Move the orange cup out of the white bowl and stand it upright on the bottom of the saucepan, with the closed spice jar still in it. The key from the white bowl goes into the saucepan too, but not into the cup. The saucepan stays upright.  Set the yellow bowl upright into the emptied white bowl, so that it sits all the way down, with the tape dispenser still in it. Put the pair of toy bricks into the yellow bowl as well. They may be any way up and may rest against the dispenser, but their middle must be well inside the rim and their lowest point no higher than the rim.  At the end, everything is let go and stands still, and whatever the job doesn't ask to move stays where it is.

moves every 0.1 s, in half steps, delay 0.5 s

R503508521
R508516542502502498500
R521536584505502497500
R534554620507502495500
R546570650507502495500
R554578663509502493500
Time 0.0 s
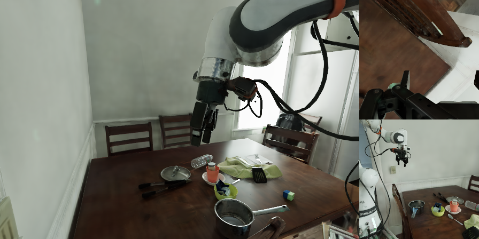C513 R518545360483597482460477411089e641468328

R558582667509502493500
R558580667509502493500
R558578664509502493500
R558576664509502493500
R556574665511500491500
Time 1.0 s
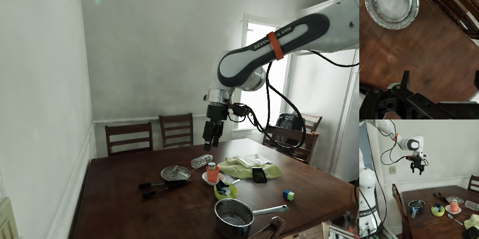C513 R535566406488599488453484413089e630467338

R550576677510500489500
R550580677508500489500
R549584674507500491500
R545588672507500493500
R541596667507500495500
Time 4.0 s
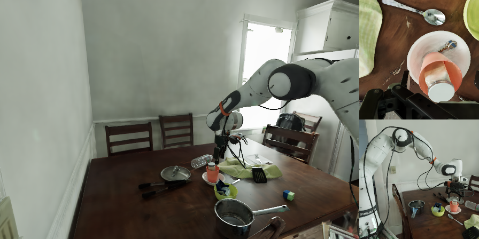C513 R562621488500600500448499415089e596499389

R471516520
R466502526
R464496525
R476498515
R487500508496504497500
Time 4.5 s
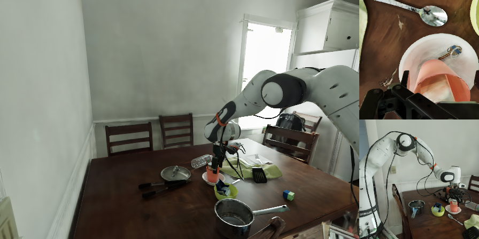C513 R561634487500600499448499415089e593505392

R496504501497504495500
R500506498497504495500
R503504496497506495500
R505504495497506495500
R505502497499504496460
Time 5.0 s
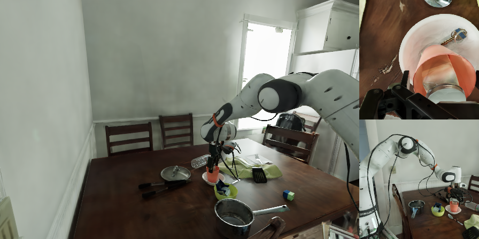C513 R555633491499600501449500414089e591508394

R504502499498502498460
R504500501500500498460
R504500501500500498460
R504500501500500498460
R504500501500500498460
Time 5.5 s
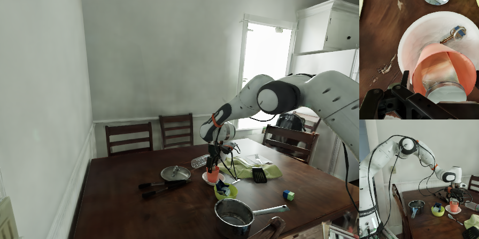C513 R555634491499600500448499415088e591509394

R504500501
R504500501
R504500501
hold
hold
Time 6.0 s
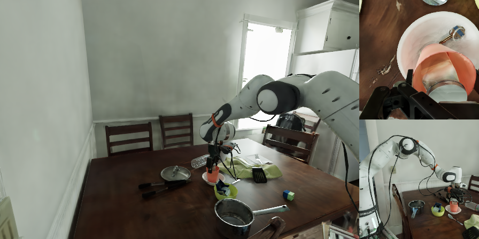C513 R555634491500600499447499415079e591509394

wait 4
R503484496
R503466492
R505434491
R502402486
R500366474
R498342459
R498348413499498504490
R500364371499496504490
R502402329497494504490
R503434301497494504490
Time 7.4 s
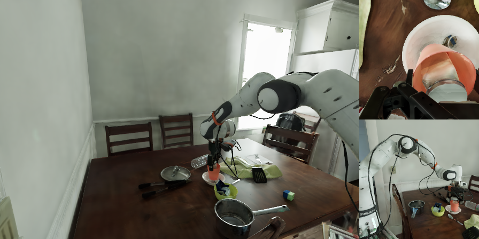C513 R556629491502600500447501415079e591506392

R507460289499494504490
R509476289501494504490
R511482290503494506490
R511482291505494507490
R508484293505492509490
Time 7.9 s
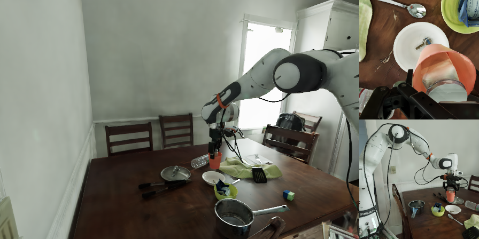C513 R554605476503600499449500414079e597489378

R506486295505492509490
R505492307505494511490
R504498323505494511490
R507510362505496511490
R510518398505496509490
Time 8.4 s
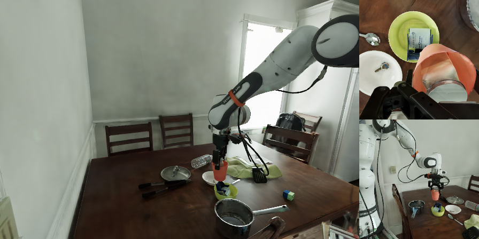C513 R555605441505600498451501413079e607475360

R508510441505498509490
R504500470505498507490
R498490488505498507490
R495484493507498509490
R493482495507500509490
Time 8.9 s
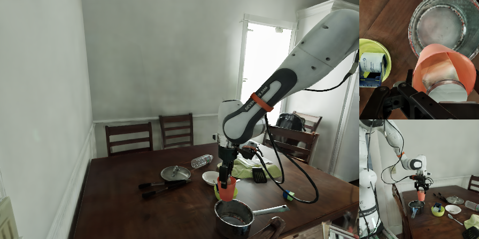C513 R555608414504600497454499411079e616470349

R495484493505500507490
R497484492503500506490
R499488494
R502494498
hold
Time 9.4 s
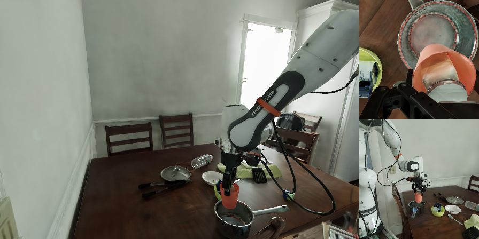C513 R556611409503600498455500411079e618469347

R503502505
R499504504
R497504504
R496504501
R496504501
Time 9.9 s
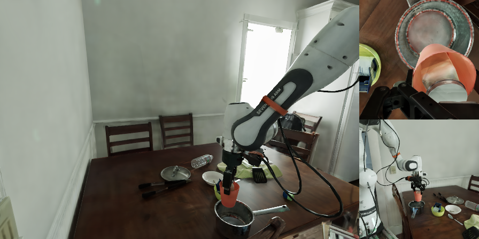C513 R556608408500600500455500411079e621468345

R497504504
R497504504
R497504504
R489528507
R481550509
R479578509
R481600505
R485602504
R490598503
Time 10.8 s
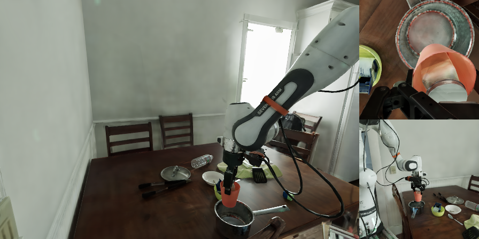C513 R556609408500600500454500411079e620468346

R492580503
R494562503
R496544501
R498530500
R498516500
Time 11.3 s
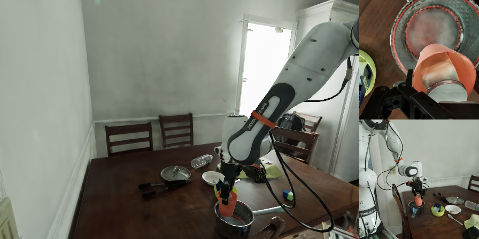C513 R555624408500600500454500411079e609472353

R498506500
hold
hold
hold
hold
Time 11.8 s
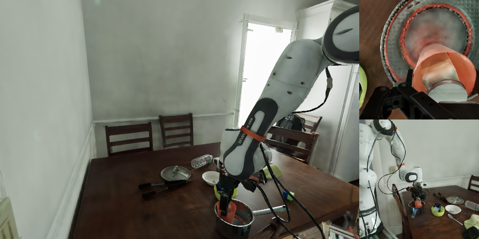C513 R555633408501600500454500411079e601476357

R498500502500498500514
R498500502500498500511
R500500502500498500511
R500500500500500500505
hold
R502502498
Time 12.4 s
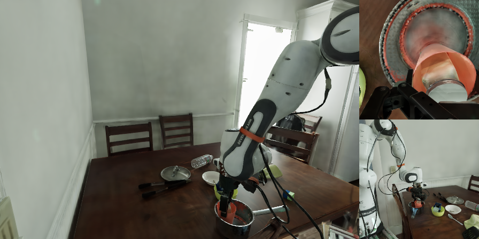C513 R555633408500600500454500411079e600477358

R502502498
R502502498
R502502498
R502502498
hold
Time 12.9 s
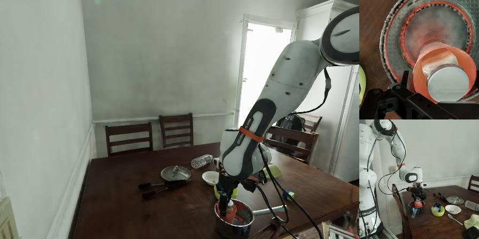C513 R554633408500600500455500411089e601476358

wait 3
R505480497
R507462495
R507438493
R509416491
R511406512500508498500
R511406534500516498500
R513422583500530498460
R511438625500542498460
R510460663501552496460
R509478683499558496460
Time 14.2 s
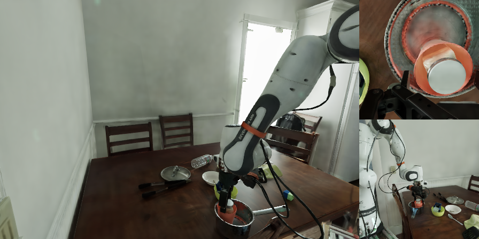C513 R554626409500600500454499411089e604474356

R504498692499562494463
R499512696497562494472
R495522697497564494481
R490526701497564495490
R491538699497562495500
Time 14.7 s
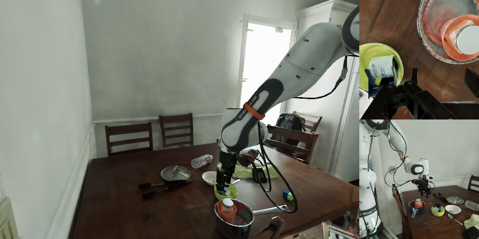C513 R556614430498600501433499426059e608474357

R493548699497560495500
R493570671497552495500
R492588644497544494500
R493588592497530494500
R493576550497518495500
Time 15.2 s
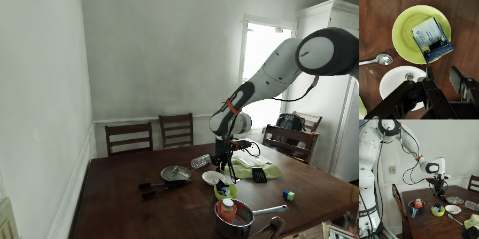C513 R557615464498600501409498458031e599485373

R491546523499510496500
R490518511498506498500
R491498509
R491492507
R494492503
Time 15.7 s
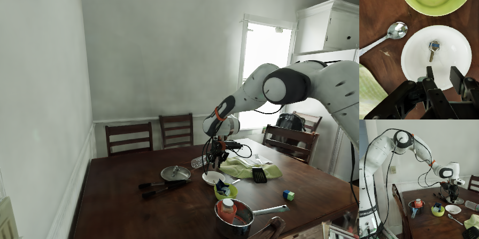C513 R558628487500600500402500481031e591501388

R496494501
hold
hold
hold
hold
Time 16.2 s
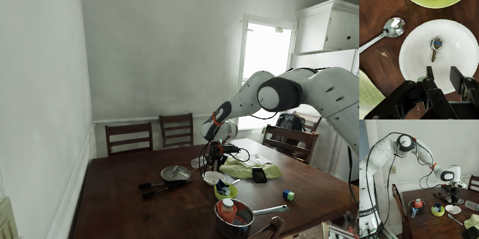C513 R557631488500600500401500483031e589506390

R504504501
R504502501
hold
hold
hold
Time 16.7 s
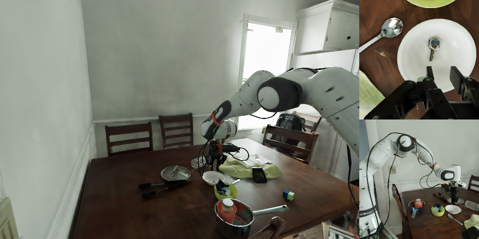C513 R557630488500600499401500484031e589506390

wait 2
R500518502500504498500
R499536504500510498500
R499564506500520498500
R499584508502524500500
R497588508504520501500
R493584507504514503500
R492566503503508505500
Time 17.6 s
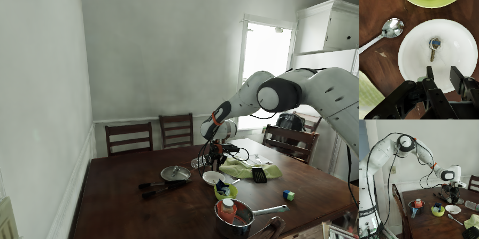C513 R557632488500600499401500486031e589507391

R488548500503504506500
R486526500503504506500
R486510502503502508500
R484502502503502508500
R486504502501502508500
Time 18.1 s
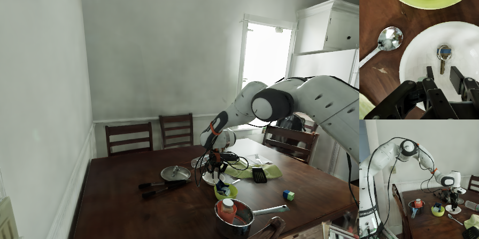C513 R559646488504600498400504496031e586514394

R486504500501502506500
R486504500501502506500
R488504500501502506470
R494504501501500504470
R500504500500500502473
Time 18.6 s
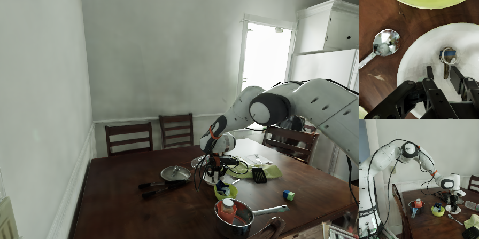C513 R559649488504600499400504496031e585516394

R500504498500498502482
R501504496500498502491
R499504496500498500494
R499504496500498500494
R501504496500498500494
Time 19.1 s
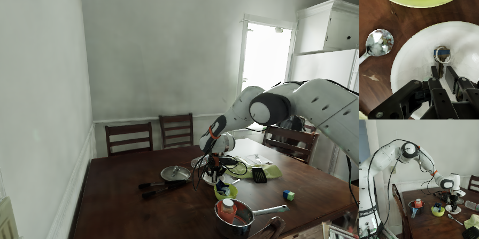C513 R558649488501600500400501498010e586516395

R501504494
R501504494
R501504494
R501504494
R501504494
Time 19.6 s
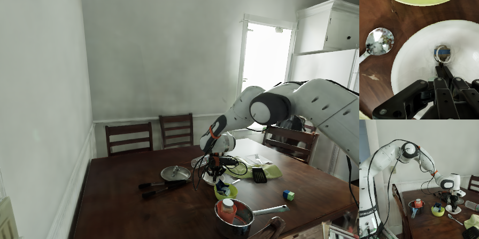C513 R558649489500600500400500497007e586516395

R501504494
R501504494
R503486490
R504468488
R506430485
R509394481
R510348469500496498494
R516314456500492498494
R526310417505480495494
R534320384507468495494
R542360344511458495494
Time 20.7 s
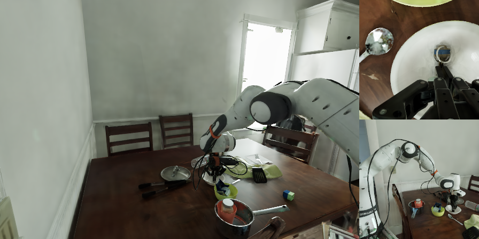C513 R557647489500600500400500497007e586514394

R547394323514450498494
R551432307516444500494
R552456301516442502494
R552468299517440506494
R550472301517440508494
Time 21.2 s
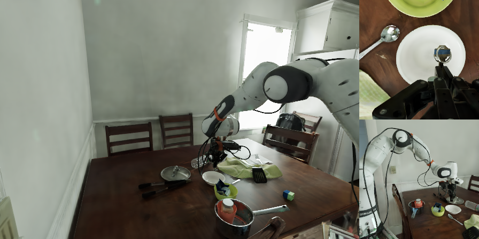C513 R556619480498600505401499483007e593494381

R546474302516440512494
R541474304516440514494
R537476307514440516494
R532480311514442518494
R526488328509450519494
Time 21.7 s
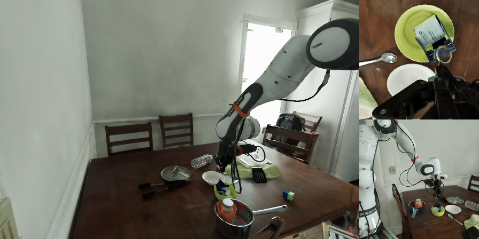C513 R561613449493599515414501450007e607476361

R521496345507456519494
R516508381504468515494
R510516411500480512494
R504514444497488510494
R496508467495492507494
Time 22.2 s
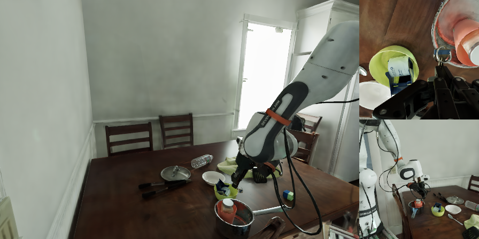C513 R566614420482596519436503424007e621469349

R494500483495496505494
R493496491497500506494
R493494493497500508494
R491494493497500508494
R491494493495500505494
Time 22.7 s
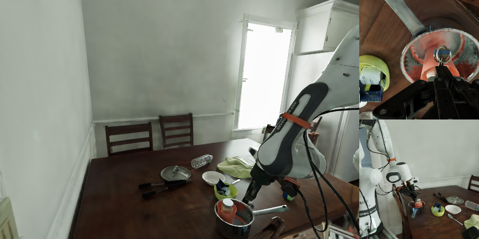C513 R570617401474595519450503413007e632468347

R495494495
R497498495
hold
hold
hold
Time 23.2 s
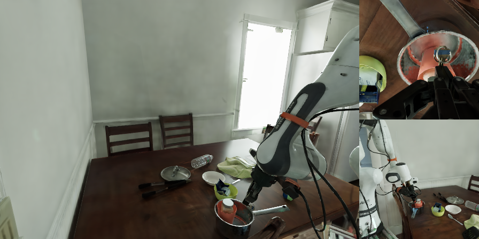C513 R570617401472594518450502413007e633468349

hold
R499500504
R499500504
R499500504
R499500504
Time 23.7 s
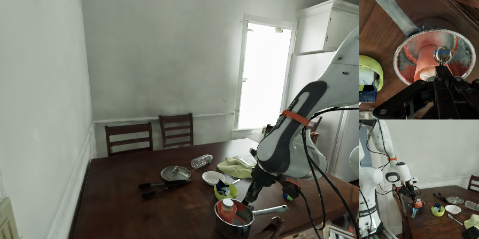C513 R569616400471594517450500413007e634468349

R499500504
R493520507
R488540512
R484556514e462532616
R481566518e451542633
R479570517e445550638
R478572515e446558640
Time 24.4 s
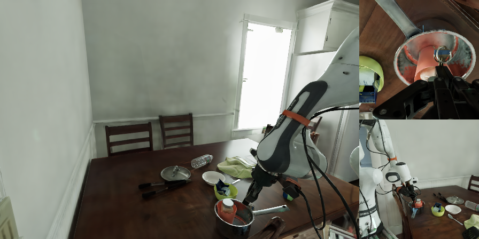C513 R570617400471594516450500413007e634468350

R478576515e448568644
R478578513e452576645
R478580511e458584642
R479576509e465588633
R483566508
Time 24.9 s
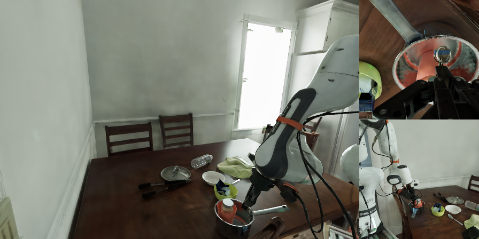C513 R569623401471595515451499413007e631473363

R486556510503500505494
R488538516505500505494
R485522518507500505494
R485510520507500505494
R487502520508498503494e487510508
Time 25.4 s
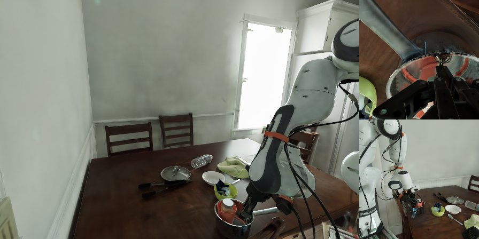C513 R568636400473595515450499413007e625482381

R489500519508498503514e484502502
R490498517508498501508
R492496515506502501508
R495494509
R497494508
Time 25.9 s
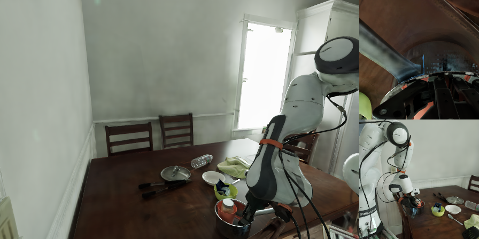C513 R567641400472595514449498414007e625490391

R499494508
R503494506
R503496505
hold
hold
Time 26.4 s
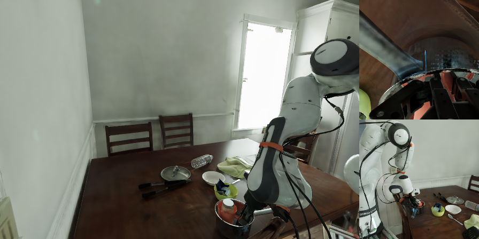C513 R566641401471594516450499413015e623490391

R501500494
R501502494
R501502492
R501502494
R501500494
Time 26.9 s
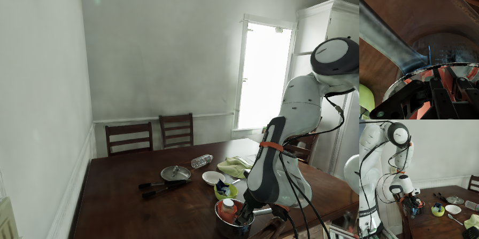C513 R566640403471594518449501414015e623490391

hold
hold
hold
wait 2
R507480493
R516462488
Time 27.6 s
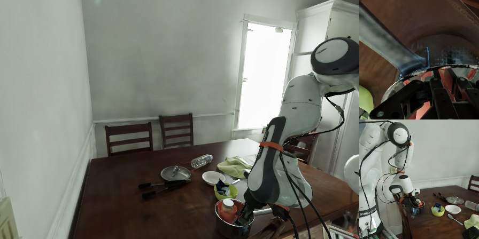C513 R566641402471594517450500414015e623489390

R525442483
R536426485
R542416488
R547410492
R542420502505498495500e565436364
R533426511505496497500e553446366
R542440532503486496500e546458375
R553452552500476498500e533464379
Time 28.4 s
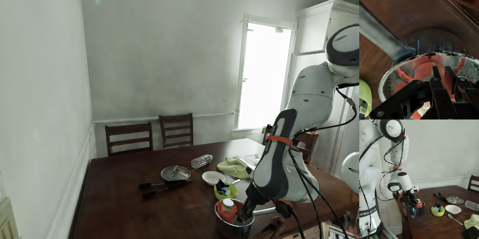C513 R566633399469594515450498413015e626482381

R588466581499460496540e524472388
R612474606499446494540e519480410
R635476632499434494540e512488439
R653478650499424494536e504494470
R672478661501418492527
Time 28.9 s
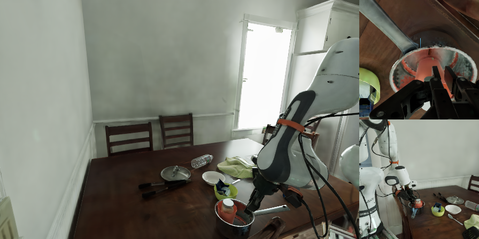C513 R573622398473595515452500412015e634471360

R675476664503420490519
R658478655507424491510
R641482649510424489500
R637490648510424485500
R638494652510426485500
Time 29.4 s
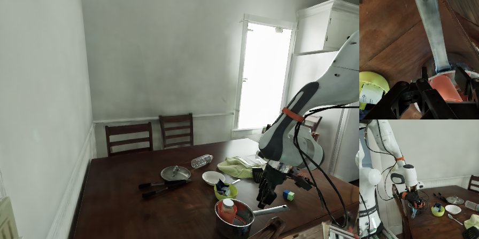C513 R595623412476597501484497401052e633469351

R640504653512428488500
R640512655512428489500
R620526640511436491500
R601536629511442495500e500566615
R561538597510458499500e527548584
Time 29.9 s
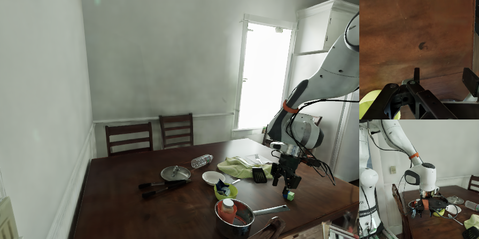C513 R622621432483598493523497403063e624471359

R530532573509470505500
R512508558511480506500
R499486554513486506500
R491472553515490506500
R489466551515492506500
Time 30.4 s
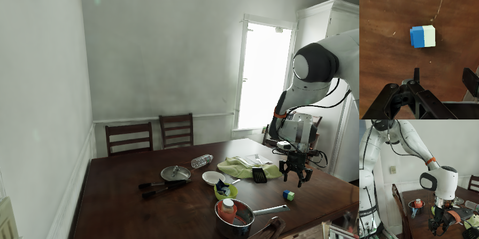C513 R648627450495599490557495418063e611482378

R491466549515492506500
R493466548516494504500
R493466539513496506500
R493472523509498505500
R493480509505498505500
